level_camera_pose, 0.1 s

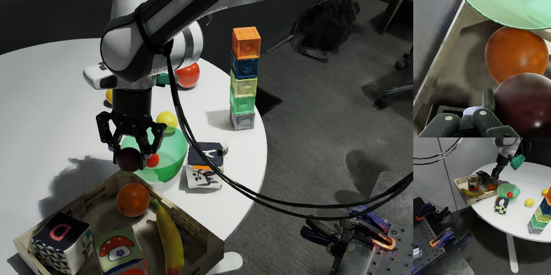R -156 692 705, -10 96 -28, 96 2 -28, 53. Camera 830, 0 66 75, 100 0 0
R461673426490596472596502472053

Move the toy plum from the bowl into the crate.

R456674418493598482595501470014
